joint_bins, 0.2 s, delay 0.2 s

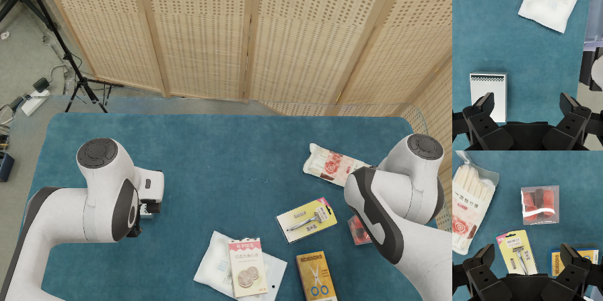R joints -5 -17 -11 -148 -7 130 26, 397 -370 225, -2 -3 -100, -99 -14 2, 85. L joints 1 -40 0 -154 -1 113 44, 328 249 300, -2 -2 -100, -100 -3 2, 85. Camera 67 34 1179, 45 0 -89, 2 -100 1

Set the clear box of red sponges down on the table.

127 137 126 130 129 134 124 255 128 128 128 128 128 128 128 255
